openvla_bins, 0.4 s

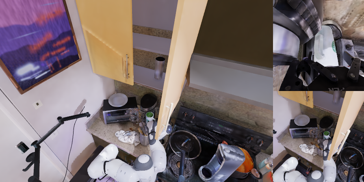R 170 315 1490, -30 -2 95, -93 24 -29, 83. Camera 1354, 0 -75 -66

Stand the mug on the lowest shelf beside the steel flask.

127 128 131 129 127 128 255
